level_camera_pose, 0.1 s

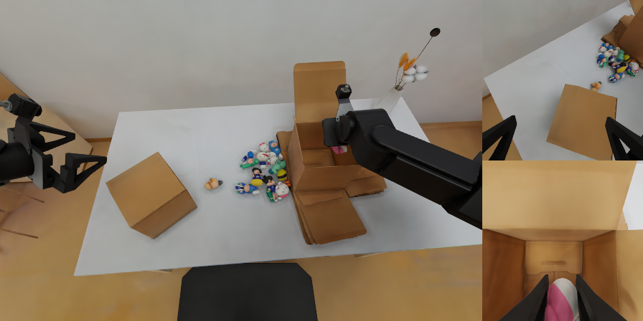R 249 478 353, 5 87 49, 100 -8 4, 29. L -313 357 231, 43 64 63, 83 0 -56, 99. Base. Camera 672, 0 87 50, 100 0 0
R562619338505587549600492504029 L422589308543564563583500444099 B500500500

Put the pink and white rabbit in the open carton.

R563628339508589544599490504024
